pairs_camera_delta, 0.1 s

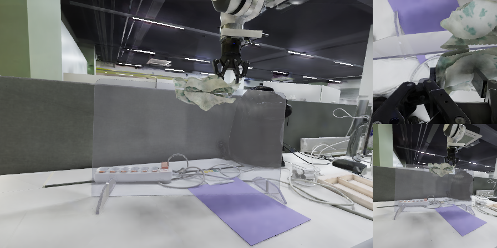R 167 -149 707, -3 100 0, -100 -3 -5, 52. Camera 341, 6 -99 -12

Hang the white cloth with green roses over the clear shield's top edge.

position x=+0 y=+0 z=+1 rotation rx=-0.2 ry=+0.5 rz=-0.3 grip=+22
